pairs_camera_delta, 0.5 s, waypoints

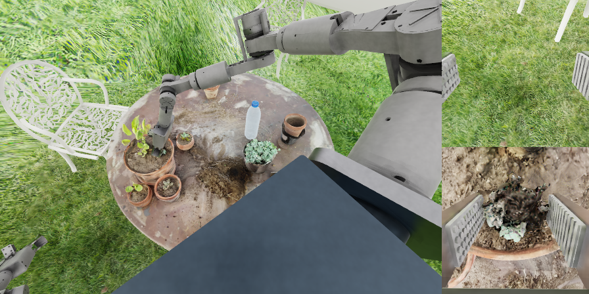R -254 10 885, -30 46 84, 25 -81 53, 49. L -737 369 802, -46 -9 88, 79 -48 37, 81. Base. Head -36 54. Camera 921, 1 -57 -82

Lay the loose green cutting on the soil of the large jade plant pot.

R: position x=-3 y=+2 z=+5 rotation rx=+0.4 ry=-0.2 rz=-0.1 grip=+15 | L: position x=+0 y=+0 z=+0 rotation rx=+0.0 ry=-0.1 rz=+0.0
